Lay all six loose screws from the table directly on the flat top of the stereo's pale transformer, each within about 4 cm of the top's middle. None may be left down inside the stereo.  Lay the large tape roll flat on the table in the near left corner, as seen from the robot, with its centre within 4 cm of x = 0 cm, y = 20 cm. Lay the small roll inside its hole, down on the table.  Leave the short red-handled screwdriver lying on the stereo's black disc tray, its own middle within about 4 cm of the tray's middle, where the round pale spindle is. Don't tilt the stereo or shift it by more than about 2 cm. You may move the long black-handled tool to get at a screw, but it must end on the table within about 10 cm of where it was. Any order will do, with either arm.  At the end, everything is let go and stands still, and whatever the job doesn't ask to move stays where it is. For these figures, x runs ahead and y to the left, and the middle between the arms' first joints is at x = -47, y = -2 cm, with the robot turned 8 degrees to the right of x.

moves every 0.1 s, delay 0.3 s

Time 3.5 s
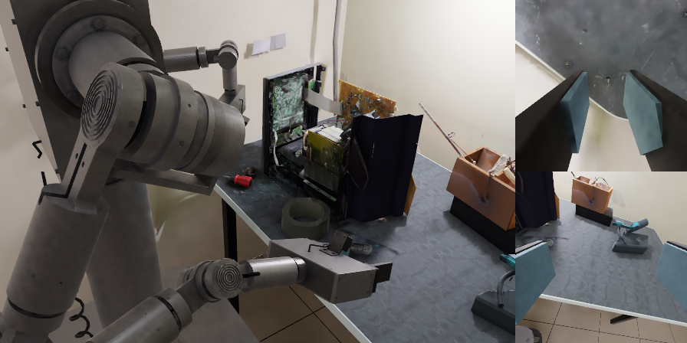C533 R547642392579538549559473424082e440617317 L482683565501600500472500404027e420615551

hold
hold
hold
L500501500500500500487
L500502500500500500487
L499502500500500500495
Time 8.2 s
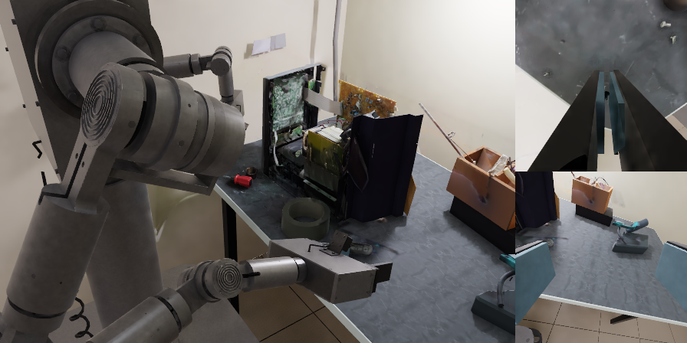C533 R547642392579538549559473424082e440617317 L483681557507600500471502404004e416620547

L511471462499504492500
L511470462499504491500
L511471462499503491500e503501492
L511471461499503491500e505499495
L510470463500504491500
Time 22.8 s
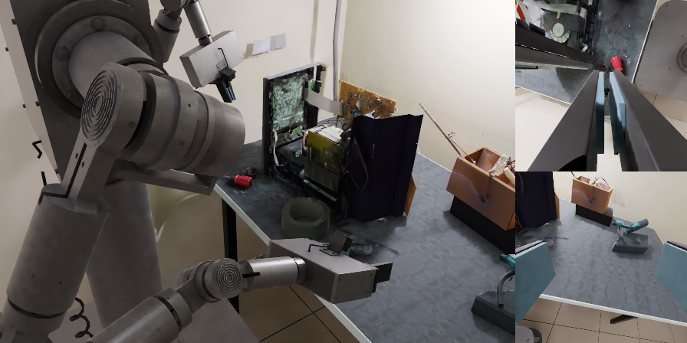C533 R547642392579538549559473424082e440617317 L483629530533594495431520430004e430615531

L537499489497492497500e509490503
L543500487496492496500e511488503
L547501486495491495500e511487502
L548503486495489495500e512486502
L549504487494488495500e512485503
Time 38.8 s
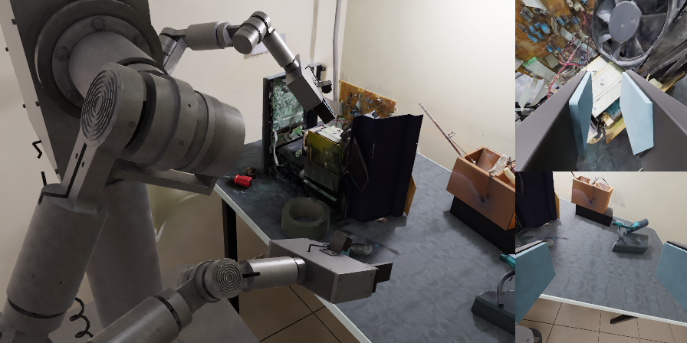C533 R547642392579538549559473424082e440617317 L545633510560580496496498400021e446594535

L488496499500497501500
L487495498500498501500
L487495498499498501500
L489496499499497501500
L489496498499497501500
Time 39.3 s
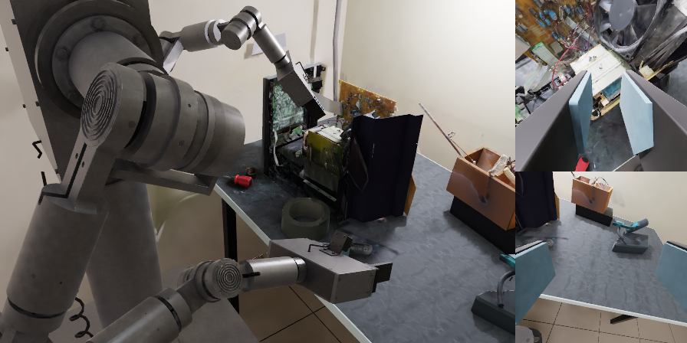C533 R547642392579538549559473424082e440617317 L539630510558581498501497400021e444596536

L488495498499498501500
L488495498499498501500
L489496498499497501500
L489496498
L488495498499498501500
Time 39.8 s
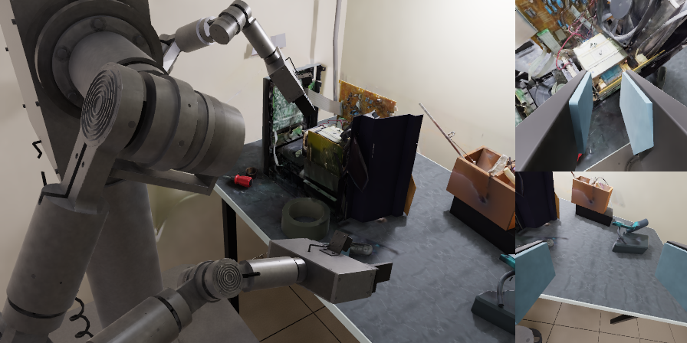C533 R547642392579538549559473424082e440617317 L532627509556583500507495400021e443598537

L487495499499497501500
L489495498499497501500
L489496498
L488496498499498501500
L487495498499497501500
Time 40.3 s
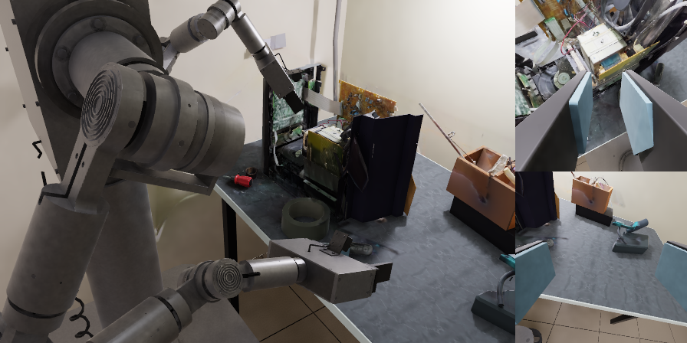C533 R547642392579538549559473424082e440617317 L526625509555584501512494401021e442600536

L489495499499497501500
L489496498499498501500
L488495498499498501500
L488495498499497501500
L489496498499498501500
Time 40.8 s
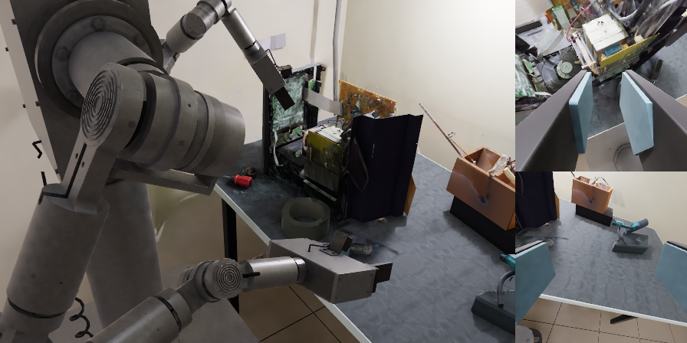C533 R547642392579538549559473424082e440617317 L519622508553585503517492402021e442601535

L489496498499498501500
L488495498499497501500
L487495498499497501500e501497502
L489495498e501497504
L490495499500498501500
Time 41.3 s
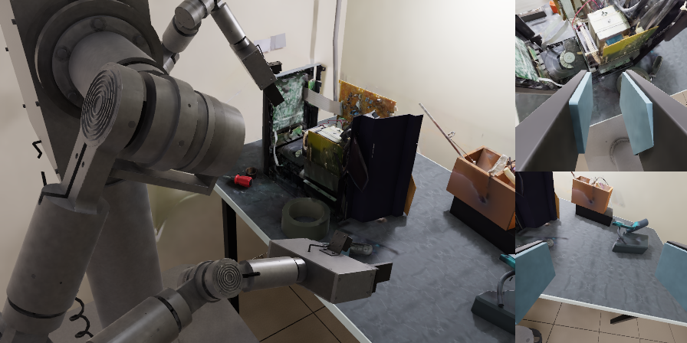C533 R547642392579538549559473424082e440617317 L512620507551586504522491403021e441602534

L488496498499497501500
L488495498499498501500
L488495498499498501500
L488495498499497501500
L489495498
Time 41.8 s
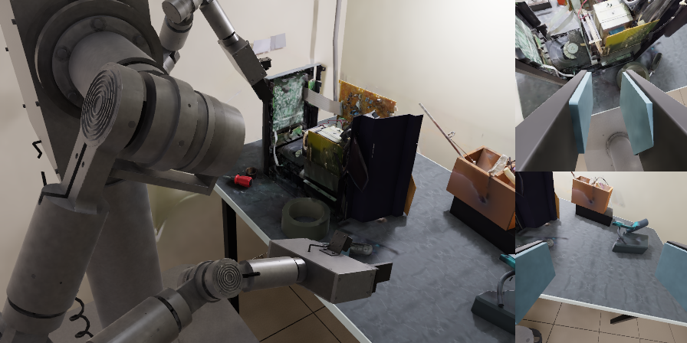C533 R547642392579538549559473424082e440617317 L506617507549587505527490404021e442601533

L494497499e501497503
L495498499499499501500e501496504
L492497500499498501500
L492496499499498501500
L493497498
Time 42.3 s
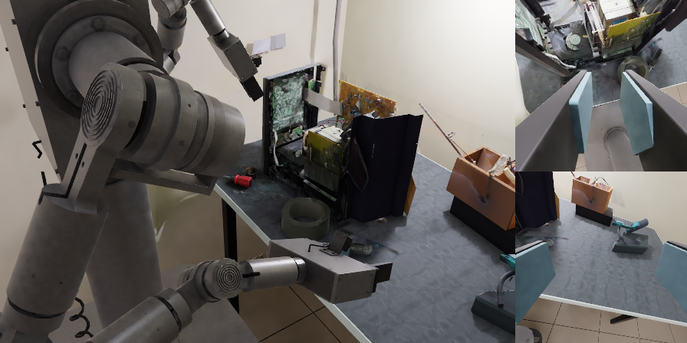C533 R547642392579538549559473424082e440617317 L500615506547588505531489405021e442601532

L494497498500499500500
L494498499500498500500
L495499499e502495507
L496498499e502494509
L496497501500499501500
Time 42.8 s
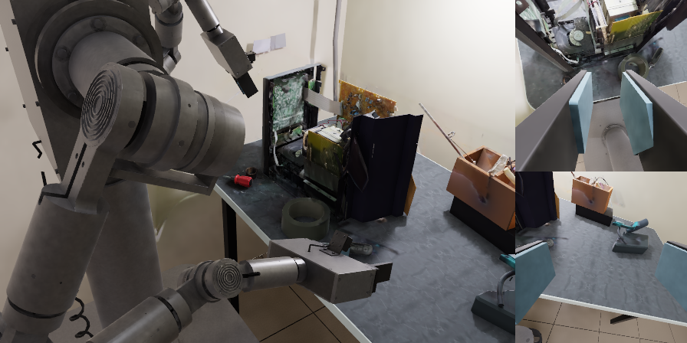C533 R547642392579538549559473424082e440617317 L496613506546589506534489407021e443600531

L496498500
L497499500
L497499499500499500500
L497499499e501495507
L497499500e501494509
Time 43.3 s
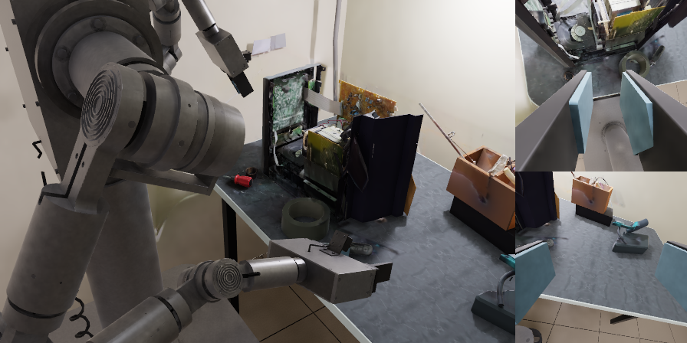C533 R547642392579538549559473424082e440617317 L494612505545589507535489407021e444599532

L498498502
L498499500499499500500
L498499499
L498499499
L498499500e502494507
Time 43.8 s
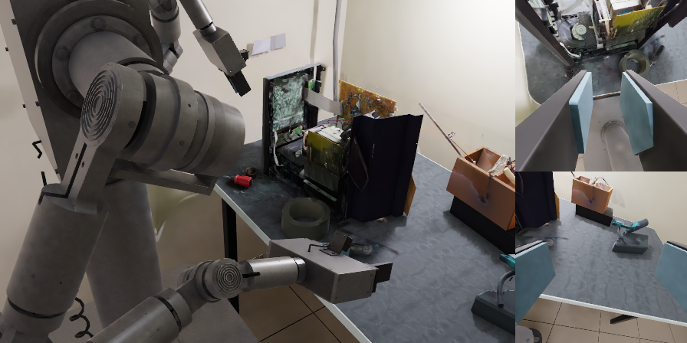C533 R547642392579538549559473424082e440617317 L492612505545589507537489408021e444598534

L498499500e502493508
L498499501500499500500
L498499500
L498499499
L498500499
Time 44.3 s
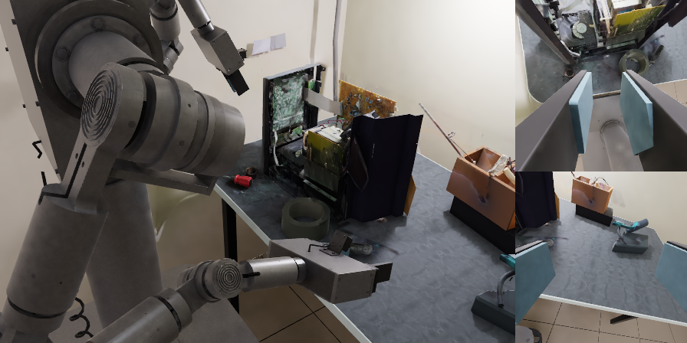C533 R547642392579538549559473424082e440617317 L491611505544589506538488408021e444596535

L498499500e502494506
Le502494506
hold
hold
hold
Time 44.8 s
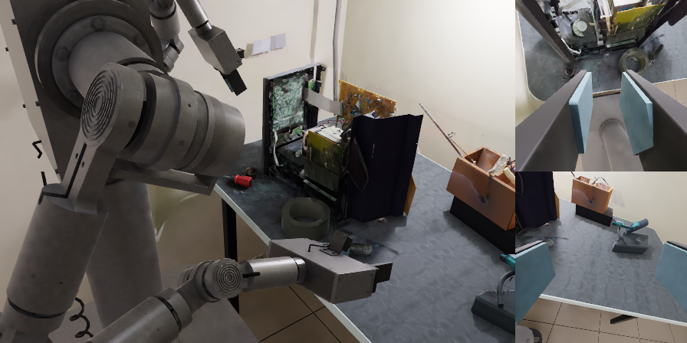C533 R547642392579538549559473424082e440617317 L490611505544589506538488408021e444596536

L501509503501500503500e498503502
L503533512502502508500e489513511
L503559524502505512500e477523522
L498577534502506515500e468529527
L491582540503506515500e466527526
L486572538503505513500e469521522
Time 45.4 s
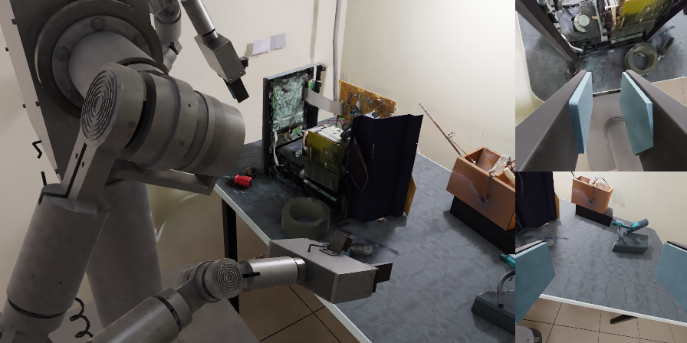C533 R547642392579538549559473424082e440617317 L492624510536593507534494406021e440600541

L488546526502503508500e480513513
L494517511500500503500e492505505
L498503502
hold
hold
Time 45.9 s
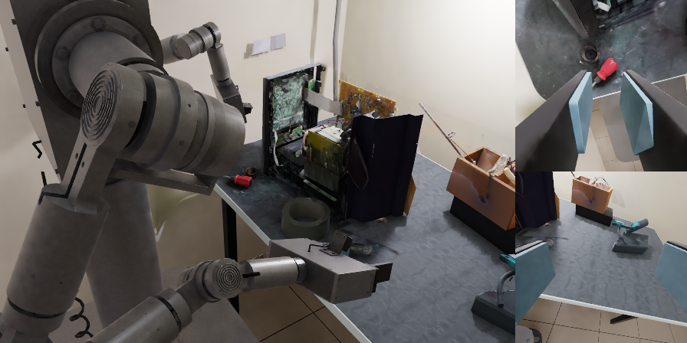C533 R547642392579538549559473424082e440617317 L488653524519598508527503404021e428609551

hold
L501504501500501501500e500500500
L503516506500503503500e498502500
L503530512499505506500e496504499
L501541517498507508500e495505499
L499547521498507508500e494505499
L494549522497507508500e494505499
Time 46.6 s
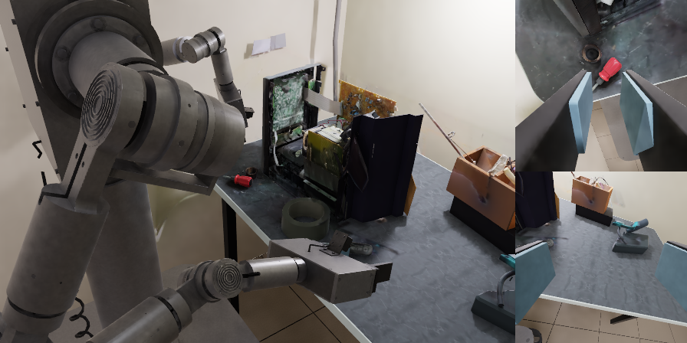C533 R547642392579538549559473424082e440617317 L489659526515599507523503403021e427610551

L490545521497506507500e495505499
L490536518498504506500e496504499
L493522511498503504500e498502499
L497508503e499501500
hold
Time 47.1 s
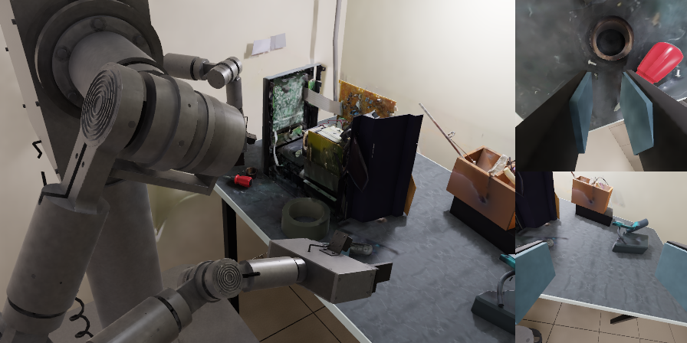C533 R547642392579538549559473424082e440617317 L487683537502600501509501400021e424613551

hold
hold
hold
L499500500500499500493
L499501500500500500493
L499502500
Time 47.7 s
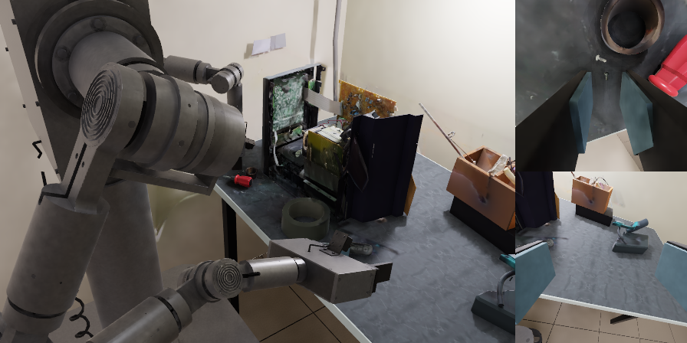C533 R547642392579538549559473424082e440617317 L486687539500600500507500400021e424613550

L499502500e497507492
L499502500e497508490
L499502498
L498502499
L499502499
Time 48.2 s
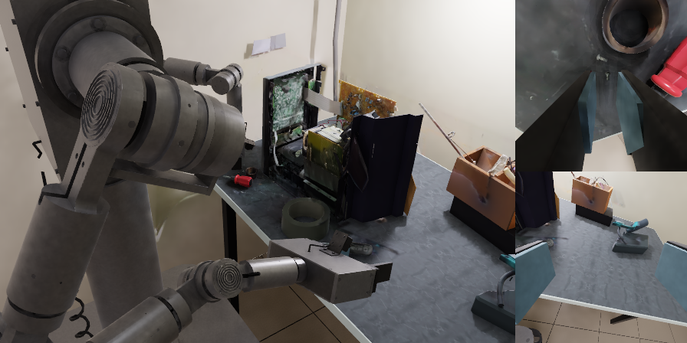C533 R547642392579538549559473424082e440617317 L485688539500600500507500400015e423615549

L499502500
L499502500
L499502500
L499502500
L500502500
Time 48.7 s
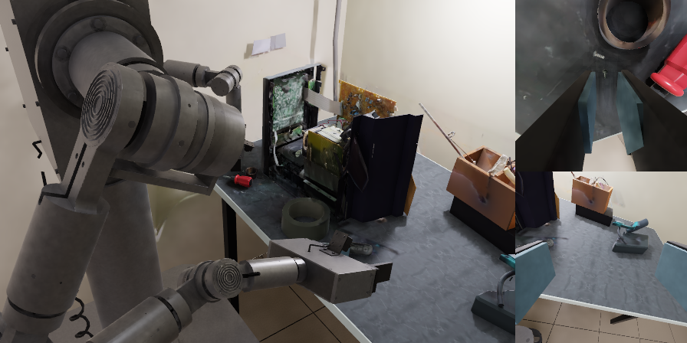C533 R547642392579538549559473424082e440617317 L485689538500600500507500400015e422616548

L500502500e499504495
L500502500e498504495
L500502498
L500502500
L500503500
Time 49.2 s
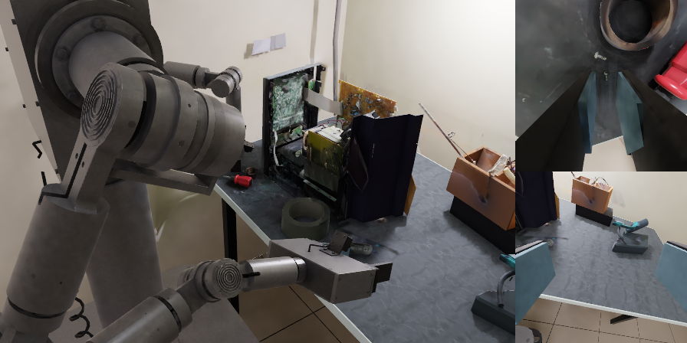C533 R547642392579538549559473424082e440617317 L485690539500600500507500400015e422616547

L499502500
L499502500
L500502500
L500502500
L500502500
